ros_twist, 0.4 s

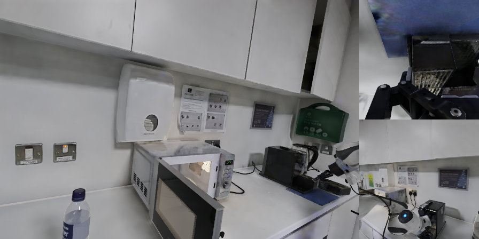R 392 -400 87, 64 8 -77, -8 100 3, 86. Camera -103 966 483, 85 -51 -10, -50 -86 12

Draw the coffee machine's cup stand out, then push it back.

twist: {linear: {x: 0.020, y: 0.002, z: -0.024}, angular: {x: 0.01, y: -0.01, z: 0.01}}
gripper: {position: 0.086}
